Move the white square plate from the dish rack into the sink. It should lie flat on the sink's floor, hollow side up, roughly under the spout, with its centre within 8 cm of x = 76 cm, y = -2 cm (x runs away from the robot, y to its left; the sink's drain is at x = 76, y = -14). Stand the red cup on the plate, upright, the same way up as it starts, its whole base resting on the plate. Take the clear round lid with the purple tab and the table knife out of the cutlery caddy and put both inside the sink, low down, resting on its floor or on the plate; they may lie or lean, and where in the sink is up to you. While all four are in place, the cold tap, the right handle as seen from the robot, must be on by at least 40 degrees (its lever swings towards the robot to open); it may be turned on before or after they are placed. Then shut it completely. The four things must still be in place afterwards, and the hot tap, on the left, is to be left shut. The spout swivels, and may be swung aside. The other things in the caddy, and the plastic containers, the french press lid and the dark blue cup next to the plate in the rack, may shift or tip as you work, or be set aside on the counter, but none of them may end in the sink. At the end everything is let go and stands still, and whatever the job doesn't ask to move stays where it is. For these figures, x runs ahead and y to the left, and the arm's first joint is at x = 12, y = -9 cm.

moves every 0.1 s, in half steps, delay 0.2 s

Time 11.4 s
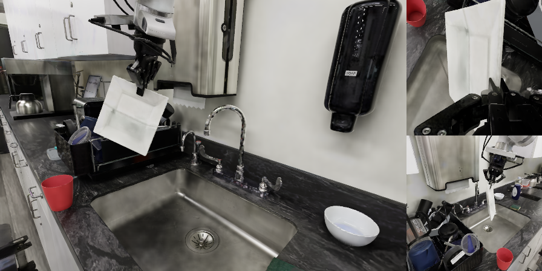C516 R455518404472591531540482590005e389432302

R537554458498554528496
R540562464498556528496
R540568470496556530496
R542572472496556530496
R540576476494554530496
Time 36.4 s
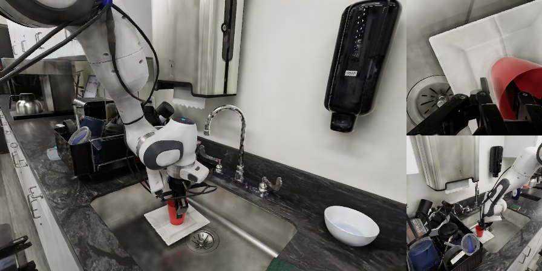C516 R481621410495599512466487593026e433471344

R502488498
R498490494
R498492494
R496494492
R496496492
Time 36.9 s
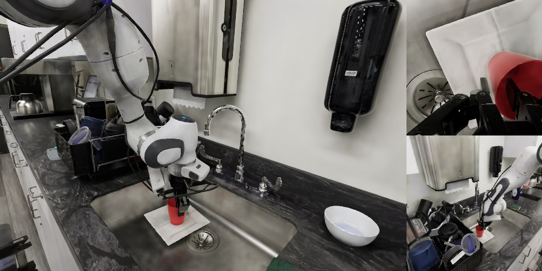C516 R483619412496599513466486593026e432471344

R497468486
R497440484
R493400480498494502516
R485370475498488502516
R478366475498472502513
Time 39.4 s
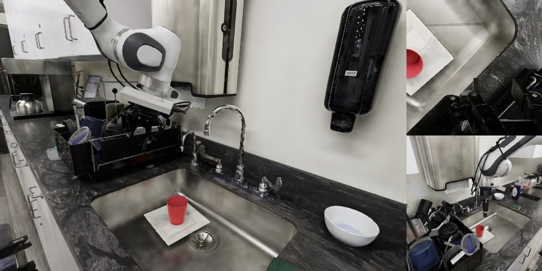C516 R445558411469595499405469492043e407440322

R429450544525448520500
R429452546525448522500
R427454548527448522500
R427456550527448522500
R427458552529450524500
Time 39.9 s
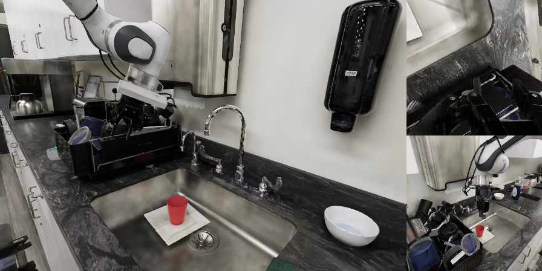C516 R430552416461592496417463458043e405439322

R424462557527454524500
R426466560527458522500
R432470560523464519500e509512525
R455476551519476517500
R463480550515486515500
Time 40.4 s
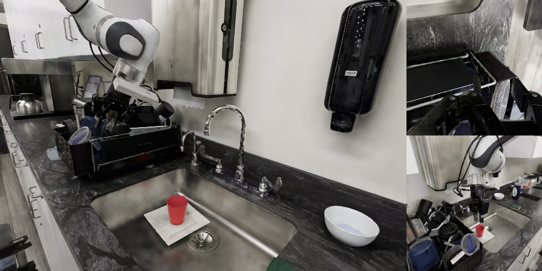C516 R416547421455589494436463433043e404439323

R471482546511492513500
R473484546511496513500
R475484545509498511500
R477484545509498511500
R479486543509498511500
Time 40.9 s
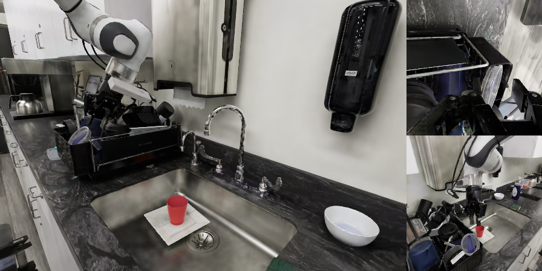C516 R409546424453588493441463429043e403439325

R481486545509500511500
R481486545509500511500
R481486545509502509500
R485486543509502509500
R489486541507502508500
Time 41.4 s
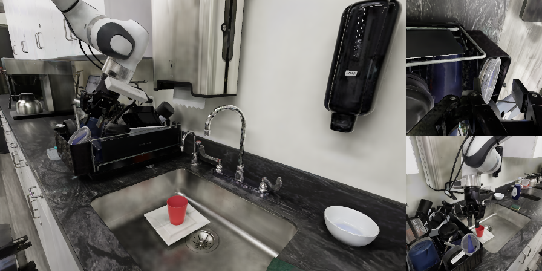C516 R406546425453588493442463427043e402439325

R494486540507504508500
R496486540507504508500
R496488538507504508500
R496488538507504508500
R498490534508502506500
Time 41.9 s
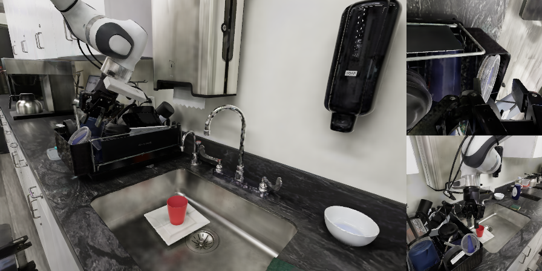C516 R405545426452587493443463427043e402440326

R499494524506502504500
R501498514
R502500506
hold
hold
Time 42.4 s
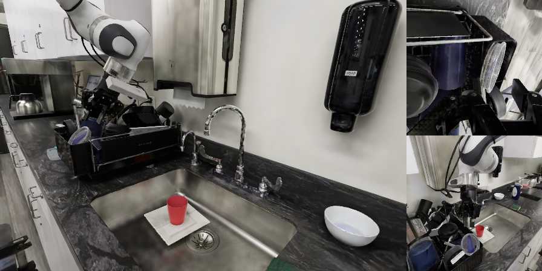C516 R404544431449586496443463427043e404441327

R502500496
R502500496
R502500494
R500502494
R500502494
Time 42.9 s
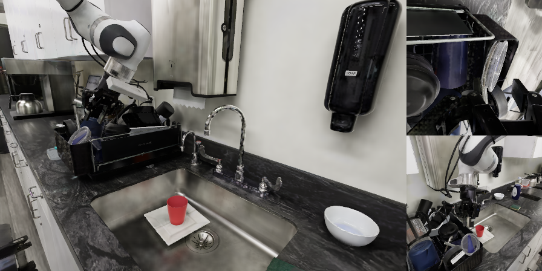C516 R404544431449586497443463427043e404441327

R498502494
R498502494
R486528495
R474552494498500500500
R466562496
R464564498498500502500
R472550502
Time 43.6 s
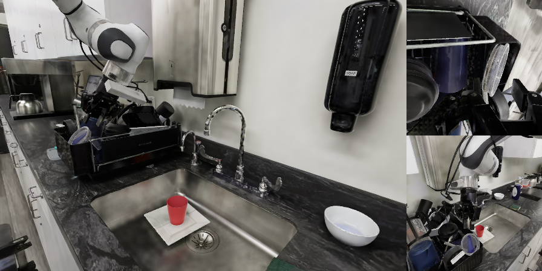C516 R402549430449586497442463427043e404441328

R478538505
R484524505
R488516507
R490508507500500502460
R492506507500500502460
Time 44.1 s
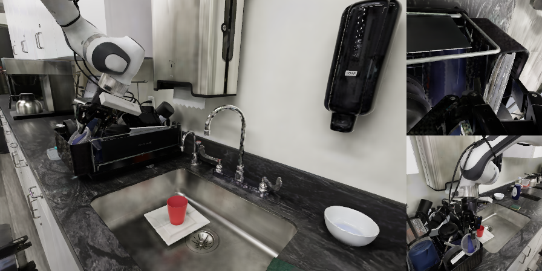C516 R399556429449586496442462428043e405442329

R492504507500500500461
R494504508500500500471
R496506506500498500475
R496506506500498500476
R496506506500498500476
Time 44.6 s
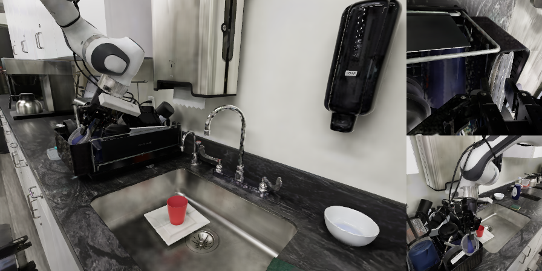C516 R398556429448586497442462428025e405442329

R496506506
R496506506
R496506506
R496506506
R502482504
R510458505
R520430499
R530404494
R543384479500500500479
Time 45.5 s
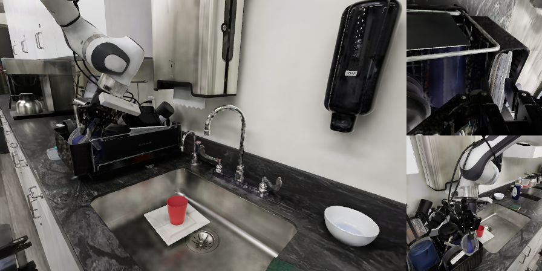C516 R398554430448586496443462427022e405441328

R552372461498502500480
R540400460496500500481
R526432466498500502481
R512462475
R505478478
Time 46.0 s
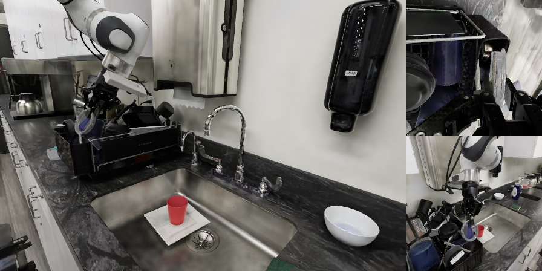C516 R405538428450587498441464427020e401439324

R505484478
R505484478
R507484482
R505486488
R502490494
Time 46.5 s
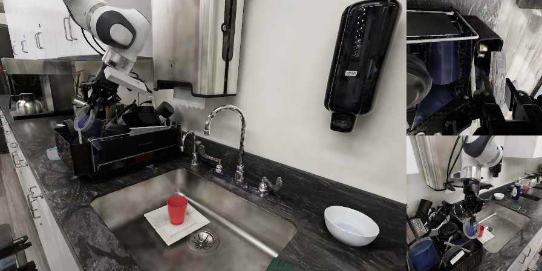C516 R405537426448585496442462427020e400438323

R500494498
hold
hold
hold
hold
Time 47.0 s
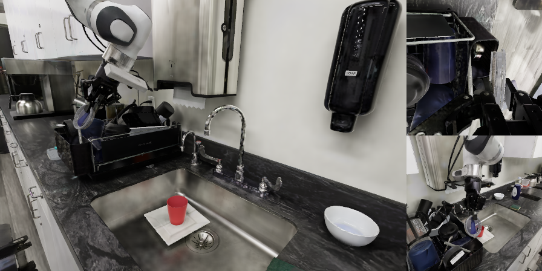C516 R406535425448586496442462427020e400438322

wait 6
R521510483
R544516465
R550518461
R561522452498504500490
R565526446496506500490
R568530440496508500490
R553524451496506500490
